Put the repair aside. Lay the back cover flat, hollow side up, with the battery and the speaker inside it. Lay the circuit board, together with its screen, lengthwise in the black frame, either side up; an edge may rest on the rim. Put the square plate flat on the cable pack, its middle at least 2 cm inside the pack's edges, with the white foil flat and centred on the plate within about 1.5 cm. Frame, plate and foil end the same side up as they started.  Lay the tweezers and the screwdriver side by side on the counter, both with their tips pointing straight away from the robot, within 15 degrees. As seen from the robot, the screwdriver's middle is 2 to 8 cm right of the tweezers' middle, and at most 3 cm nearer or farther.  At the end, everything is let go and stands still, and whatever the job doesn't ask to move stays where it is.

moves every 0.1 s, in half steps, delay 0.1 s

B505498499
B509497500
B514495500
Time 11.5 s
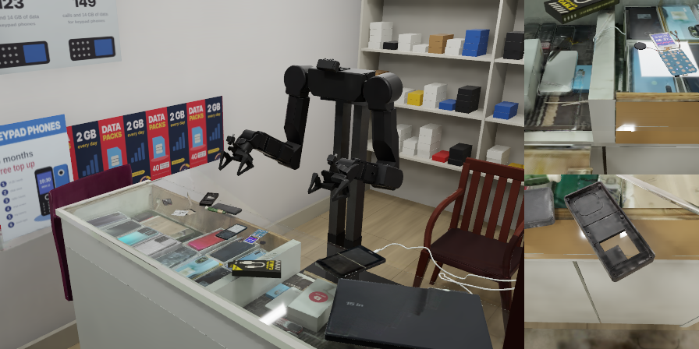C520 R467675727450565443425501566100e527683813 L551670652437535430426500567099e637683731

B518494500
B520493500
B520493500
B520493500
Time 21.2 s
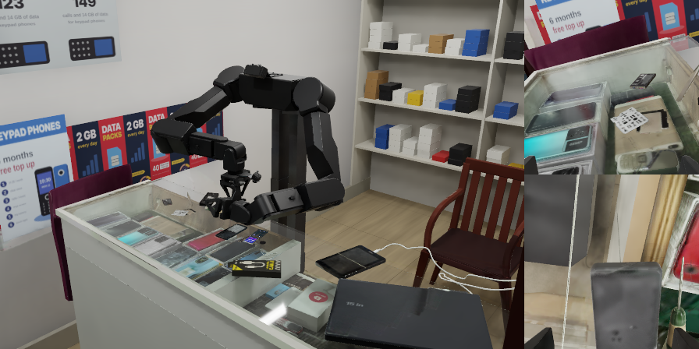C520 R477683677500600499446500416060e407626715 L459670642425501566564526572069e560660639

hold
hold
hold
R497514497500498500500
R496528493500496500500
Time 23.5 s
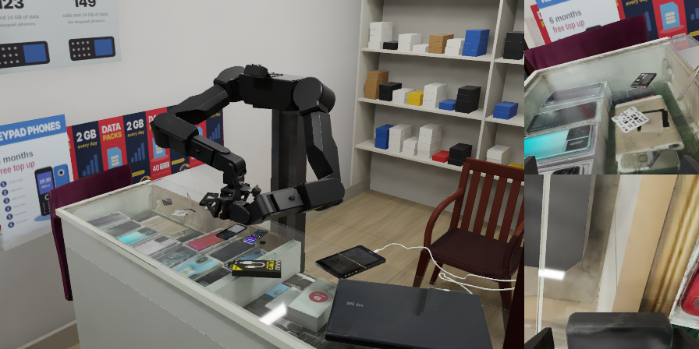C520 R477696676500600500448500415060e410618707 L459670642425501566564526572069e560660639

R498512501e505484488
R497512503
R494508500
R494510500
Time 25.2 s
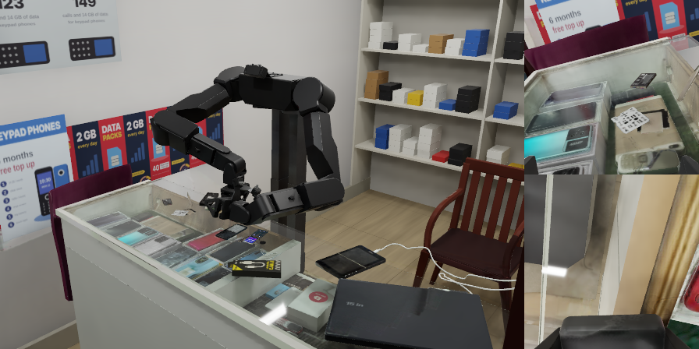C520 R476694677499600502447501415047e410614705 L459670642425501566564526572069e560659639

R502372493495498497490e482402497 Le508484485
R500356497495500497490e482384500 L507508496
R484354488481496487490 L506504495
R480366486472494471490 L500500497
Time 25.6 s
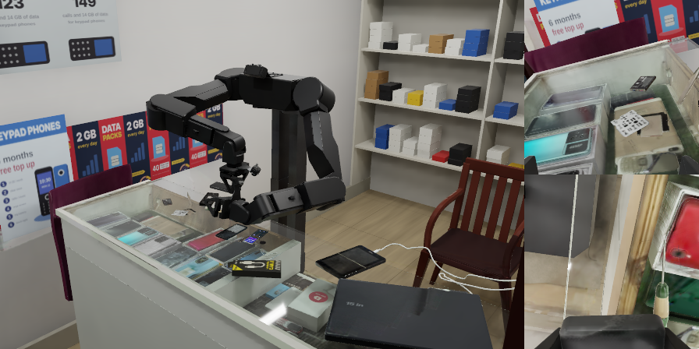C520 R476671675501600500447500415047e407599707 L459670642425500567564526572069e560658637

R449418484459500453490
R437460473446500441490e401534666
R421488476448502437490 Le509484486
R423504479449502436490 Le508484485
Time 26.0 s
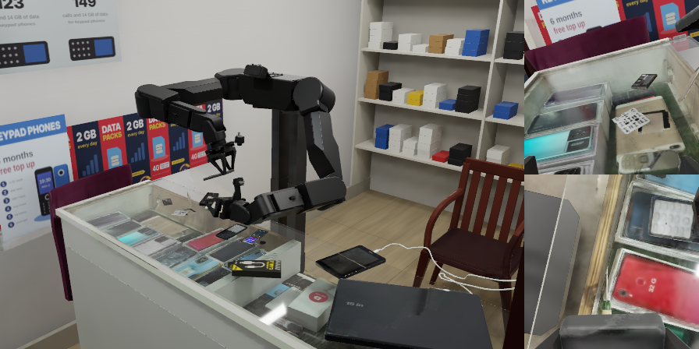C520 R470655669537587469452489413047e392595729 L459670642425500566564526573069e561657637

R420504469448506437490 L503504500
R414504466446508438490
R416508468449508441490e504596584 L497498503
R416510468450508443490e516598555 L497500503
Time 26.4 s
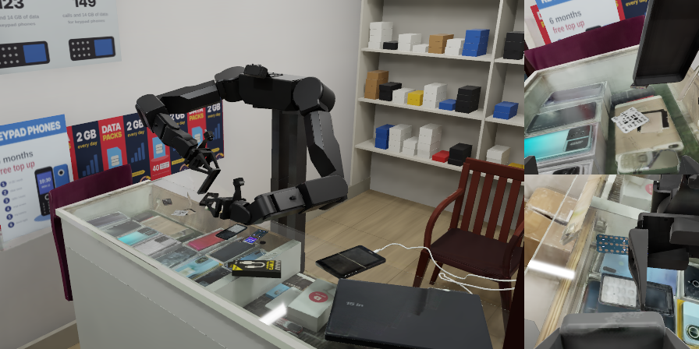C520 R458653664571541443447477418047e386610753 L459670642425501566564526572069e561656636

R427510471461510452490 L473502527
R436516476474510467490 L450504549501500502500
R466506485486504483490 L427494575504502507500e447532525
R491506489498502494490 L419490587507504508500e438536530
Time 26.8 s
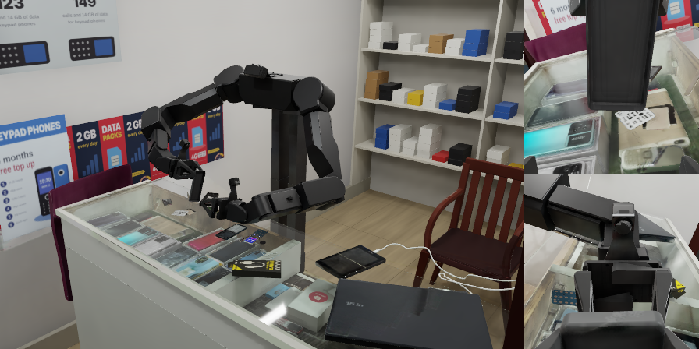C520 R446654660576502435437474427047e388623759 L453671644423503564562526573069e558658637

R503500497 L441496575503506503500
R506498500 L455490558504504505500
R506498500 L472492541502504506500
R506498500 L482492534502504506500
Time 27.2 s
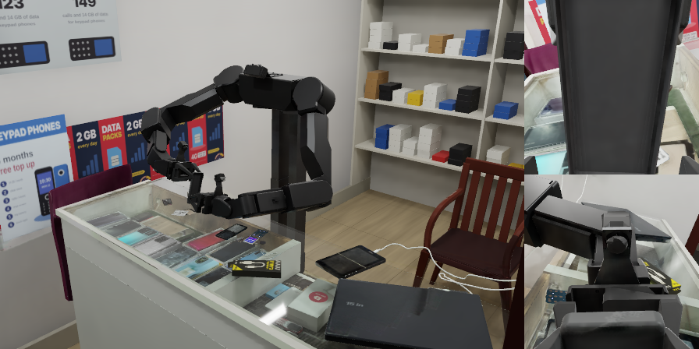C520 R445654659575501434436475427047e388624759 L442671654424502565563526573069e550662641

R506498500 L488496526
L494496521
L496494520
L496496520
